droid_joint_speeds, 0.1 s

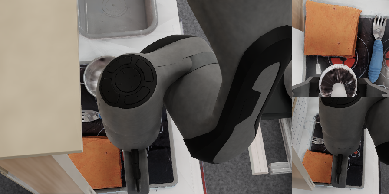R joints 7 18 4 -155 -10 172 67, 381 94 62, 0 0 -100, -2 -100 0, 44. Camera 382 299 806, -4 -37 -93, -99 11 0

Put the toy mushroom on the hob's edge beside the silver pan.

[0.03, 0.01, -0.02, 0.01, 0.03, 0.00, -0.02, 0.50]
